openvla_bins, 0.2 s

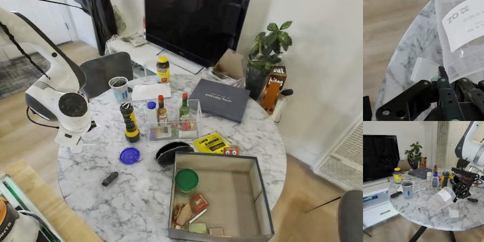R -426 54 844, -39 28 87, 81 -35 48, 9. Camera 743, 2 -71 -71

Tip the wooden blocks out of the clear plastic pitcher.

129 124 138 155 114 146 0
